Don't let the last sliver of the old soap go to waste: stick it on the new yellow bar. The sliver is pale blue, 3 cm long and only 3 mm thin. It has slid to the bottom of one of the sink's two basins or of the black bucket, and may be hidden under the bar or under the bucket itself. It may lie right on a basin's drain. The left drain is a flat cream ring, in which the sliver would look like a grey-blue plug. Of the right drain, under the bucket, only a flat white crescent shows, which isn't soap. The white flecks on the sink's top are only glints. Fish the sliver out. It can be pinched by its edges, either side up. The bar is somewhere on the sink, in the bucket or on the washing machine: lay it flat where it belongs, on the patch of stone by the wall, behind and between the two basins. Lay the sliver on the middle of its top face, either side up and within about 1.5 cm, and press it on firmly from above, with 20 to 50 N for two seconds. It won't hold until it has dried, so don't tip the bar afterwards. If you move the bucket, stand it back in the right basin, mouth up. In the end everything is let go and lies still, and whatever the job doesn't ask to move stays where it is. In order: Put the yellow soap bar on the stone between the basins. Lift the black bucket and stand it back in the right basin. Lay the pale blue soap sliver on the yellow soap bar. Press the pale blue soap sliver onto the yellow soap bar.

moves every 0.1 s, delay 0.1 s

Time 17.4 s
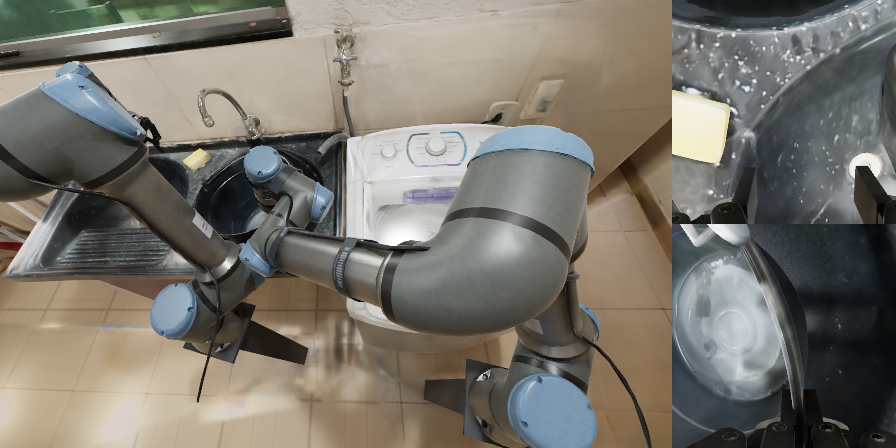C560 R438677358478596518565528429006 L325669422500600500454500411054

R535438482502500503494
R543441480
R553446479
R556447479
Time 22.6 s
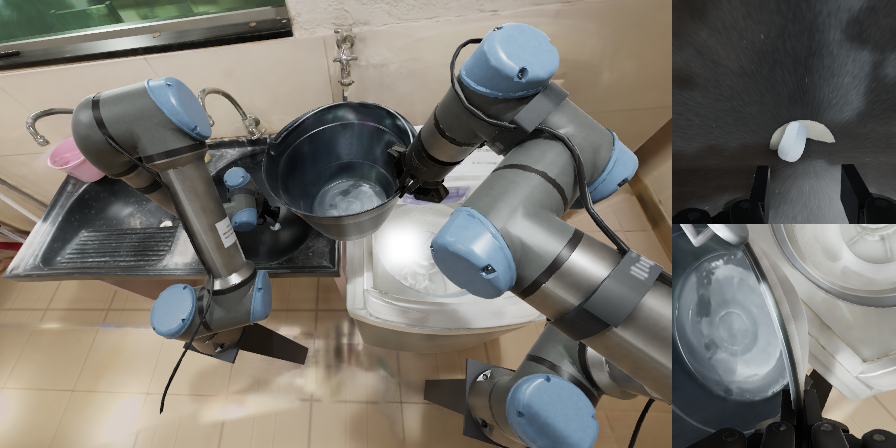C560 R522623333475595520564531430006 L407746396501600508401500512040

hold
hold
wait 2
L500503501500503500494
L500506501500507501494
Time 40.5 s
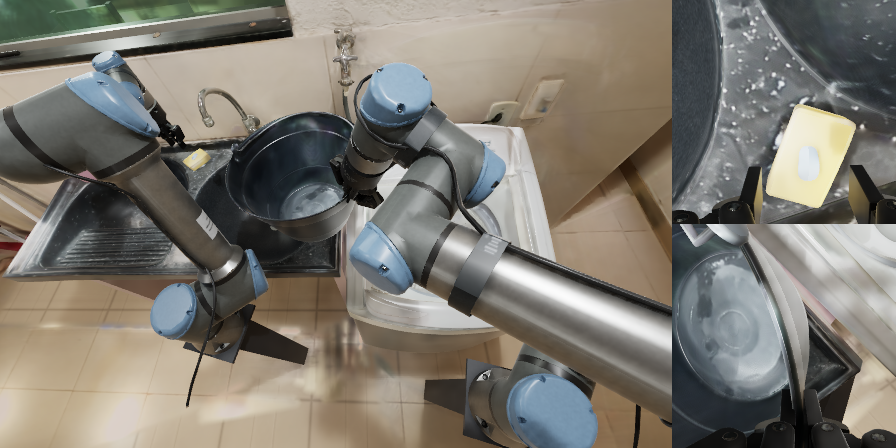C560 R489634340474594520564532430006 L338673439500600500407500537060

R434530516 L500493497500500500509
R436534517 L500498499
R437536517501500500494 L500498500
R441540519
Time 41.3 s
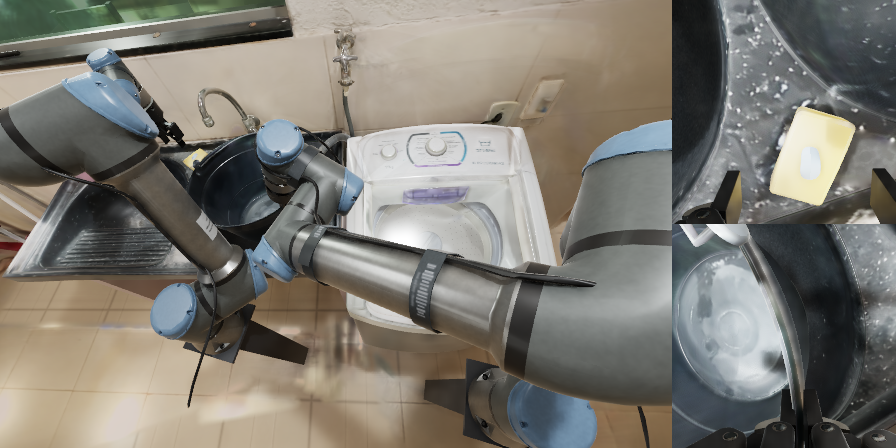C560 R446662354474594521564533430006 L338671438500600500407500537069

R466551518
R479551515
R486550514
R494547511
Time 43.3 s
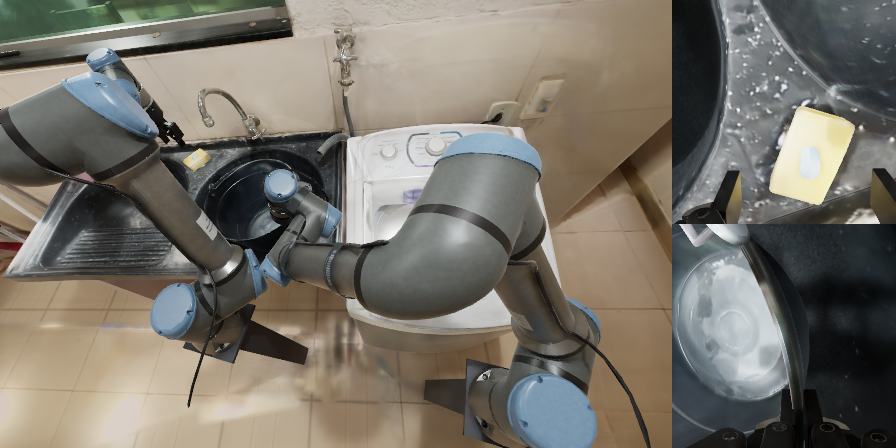C560 R436701364474594521563533430006 L338671438500600500407500537069

R500503500
R500503500
R500504500
R500504500
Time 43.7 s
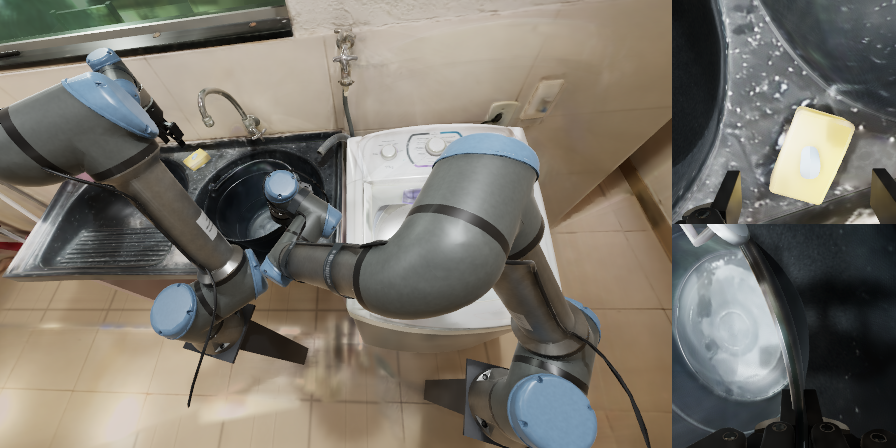C560 R436702364474594521563533430006 L338671438500600500407500537069

R501504500
R501504500
R501504499
R501505499
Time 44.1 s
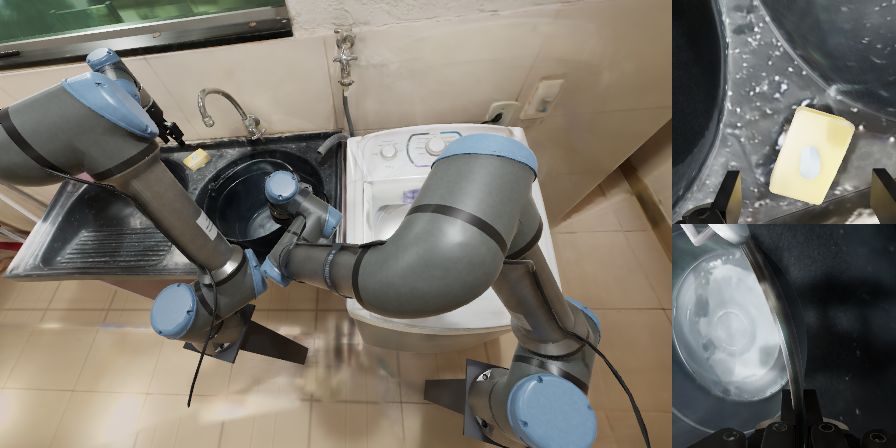C560 R436703364474594521563533430006 L338671438500600500407500537069

R500505499
R500504499
R500505499
R500504499
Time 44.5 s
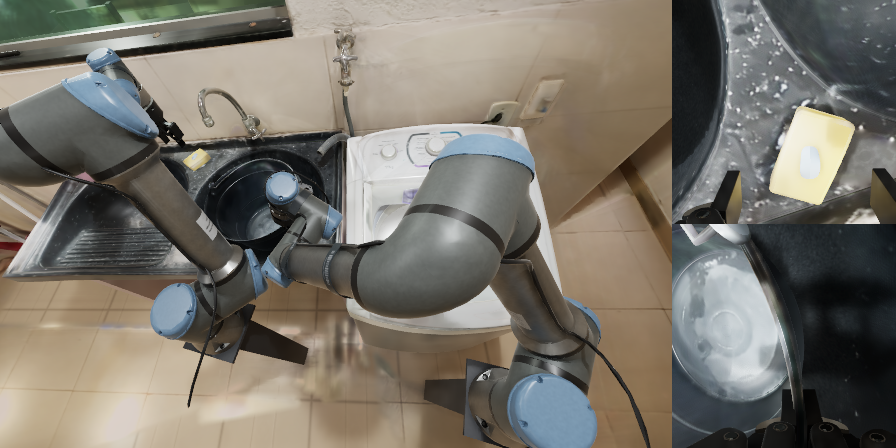C560 R436704364474594521563533430006 L338671438500600500407500537069

R500505499
R501505499
R501505499
R501504499
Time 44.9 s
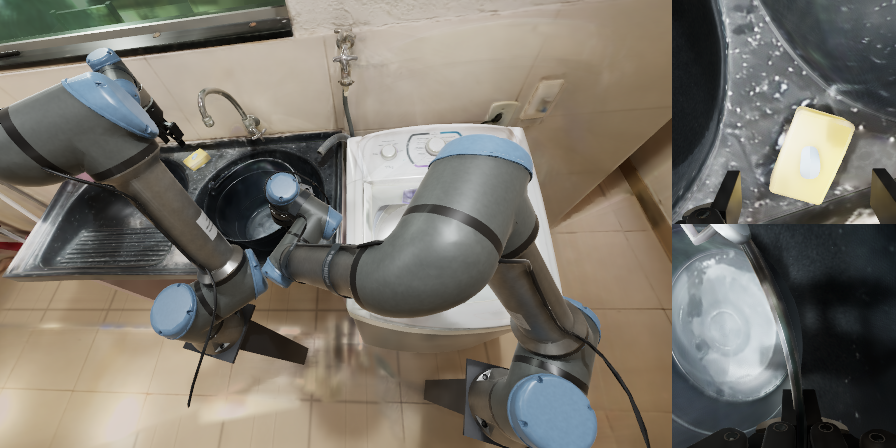C560 R436704364474594521563533430005 L338671438500600500407500537069

R500500500
hold
hold
hold
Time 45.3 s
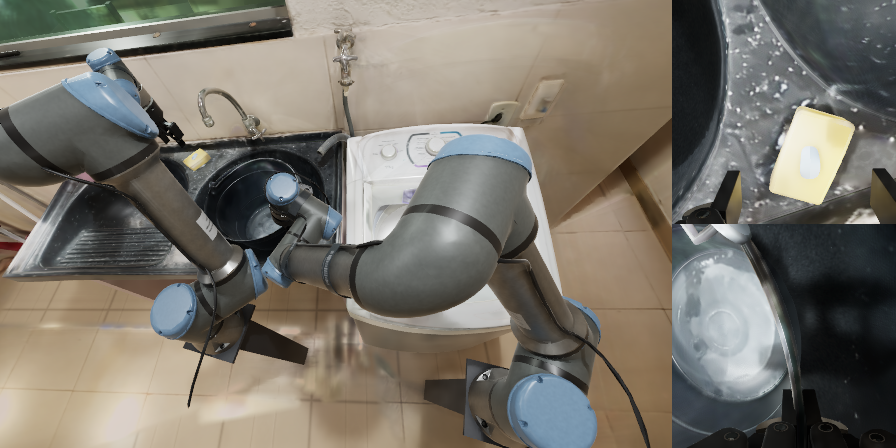C560 R436704364474594521563533430005 L338671438500600500407500537069

R500501500500500500539
R500501500500500500539
R500500500500500500539
R501501500500500500526
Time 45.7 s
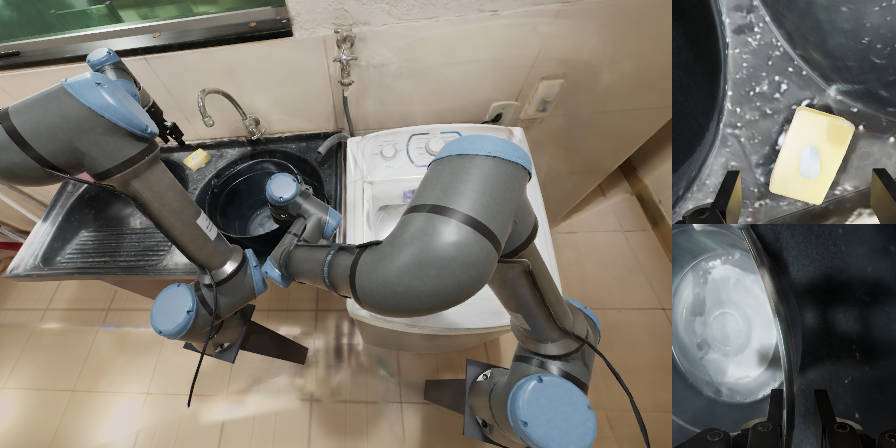C560 R436704364474594521563533430030 L338671438500600500407500537069

R501501500500500500514
hold
hold
hold
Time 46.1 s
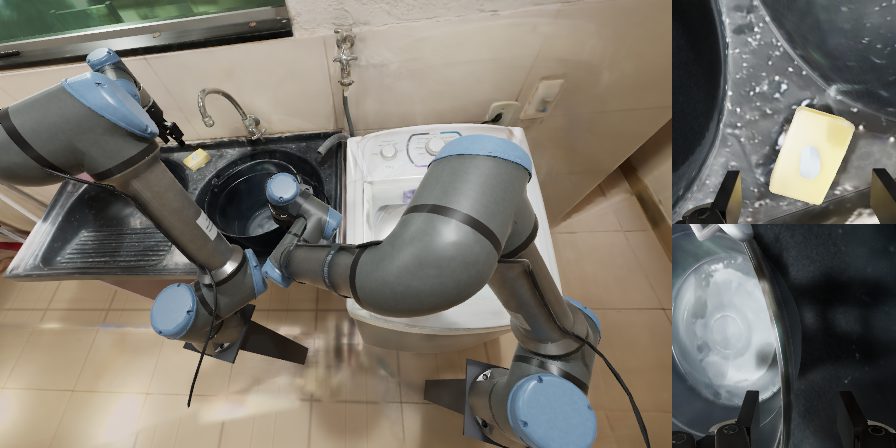C560 R436705364474594521563533430044 L338671438500600500407500537069

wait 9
R502493498
R504486496
R509470492
R512459490
R520451485500500500514
R525451481500500500514
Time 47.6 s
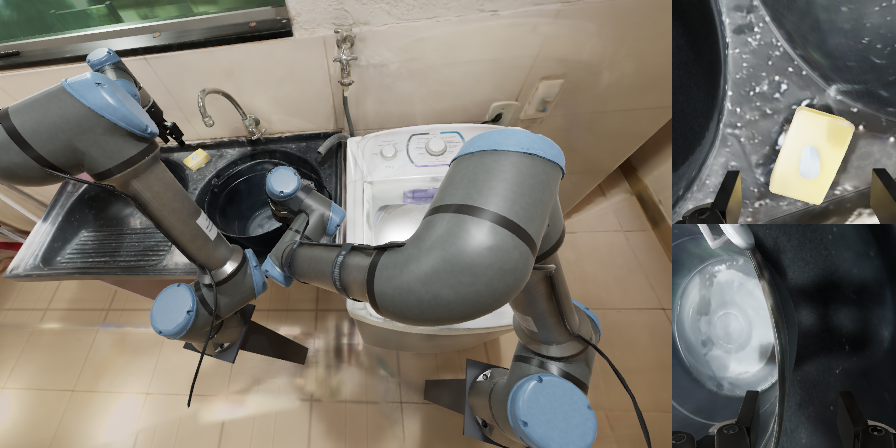C560 R441692361474594521564533430045 L338671438500600500407500537069

R526457481500500500522
R523464483500500500509
R517476489500500500512
R512482491
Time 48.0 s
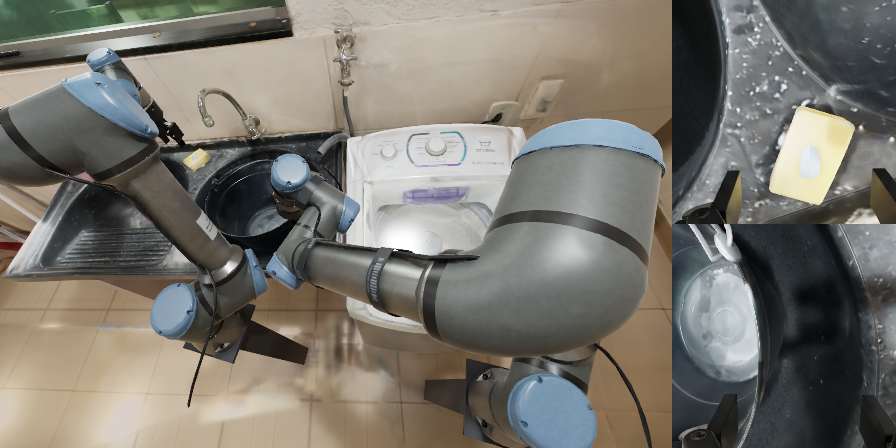C560 R449679354474594521564533430067 L338671438500600500407500537069

R506491496
R503495498
hold
hold
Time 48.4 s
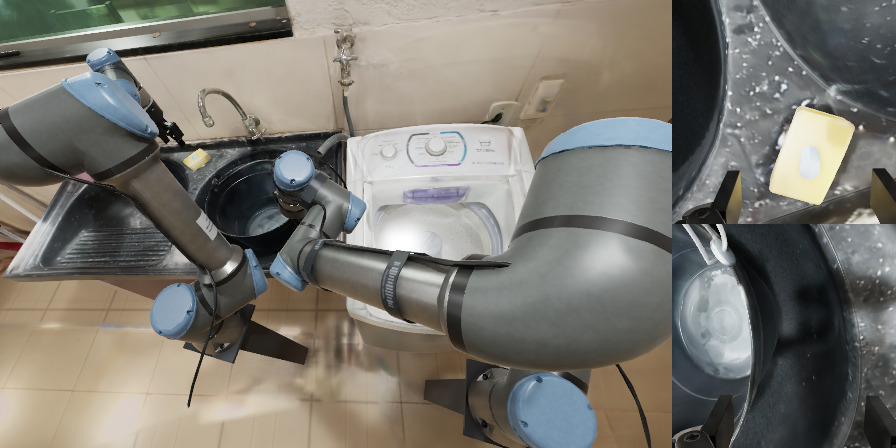C560 R451677353474594521564533430070 L338671438500600500407500537069

hold
hold
hold
hold
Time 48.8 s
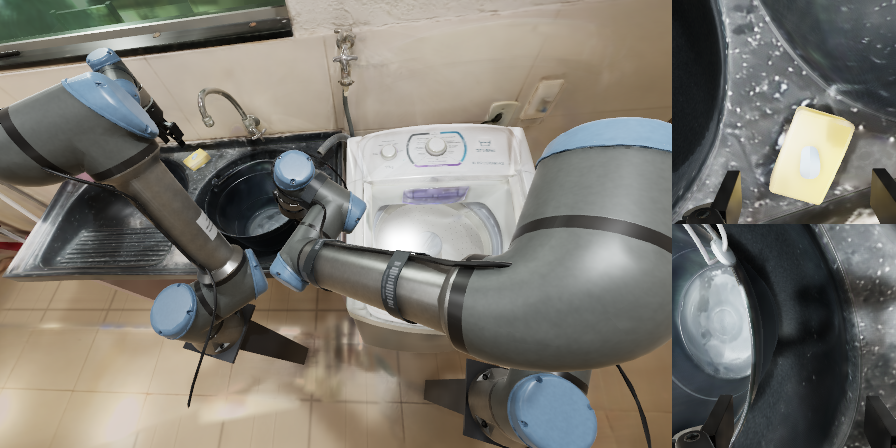C560 R451677353474594521564533430070 L338671438500600500407500537069

hold
hold
hold
hold
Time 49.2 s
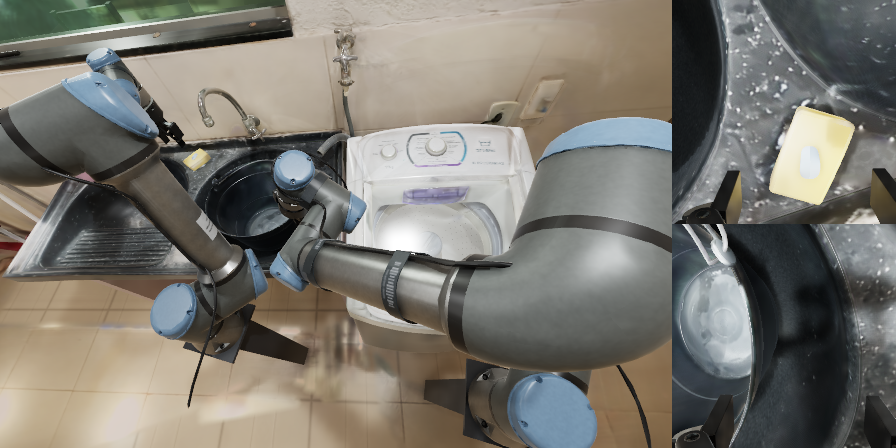C560 R451677353474594521564533430070 L338671438500600500407500537069

hold
hold
hold
hold
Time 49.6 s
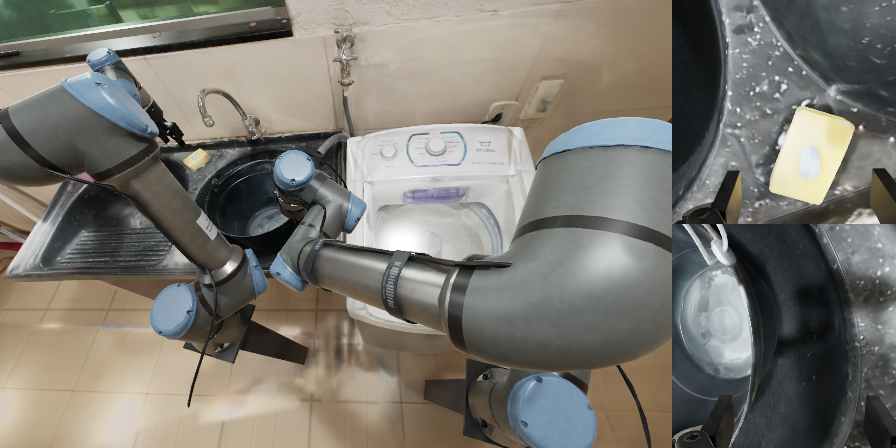C560 R451677353474594521564533430070 L338671438500600500407500537069

done
